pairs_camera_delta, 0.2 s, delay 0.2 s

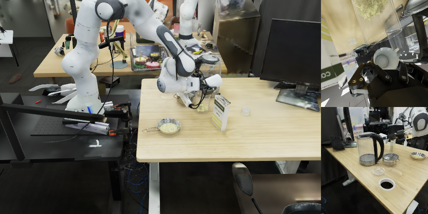R 279 -128 1473, 81 -8 59, -44 -75 50, 72. Camera 899, 0 -82 -57

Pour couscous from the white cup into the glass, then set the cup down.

position x=+0 y=-1 z=+3 rotation rx=-5.1 ry=-6.8 rz=+10.2 grip=-40
